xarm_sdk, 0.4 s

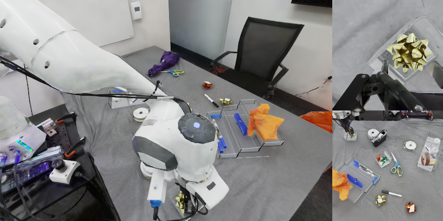R 412 -586 50, 0 0 -100, 71 70 0, 66. Camera 263 -724 617, 40 62 -67, 81 -58 -6
arm.set_servo_cartesian([412.1, -586.1, 50.4, 180.0, -0.2, 134.6])
arm.set_gripper_position(639)

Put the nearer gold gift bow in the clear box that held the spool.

arm.set_servo_cartesian([412.6, -584.8, 60.8, 179.8, -0.3, 135.2])
arm.set_gripper_position(635)
